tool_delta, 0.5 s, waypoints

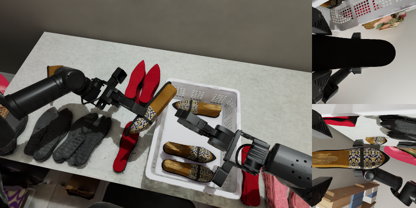R 73 521 212, -83 10 55, -20 -97 -12, 79. L -31 538 220, 85 -7 -52, -18 -97 -16, 71. Camera 801, 0 90 44, 100 0 0

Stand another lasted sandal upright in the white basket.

R502506502495504497502 L503504500500500501459
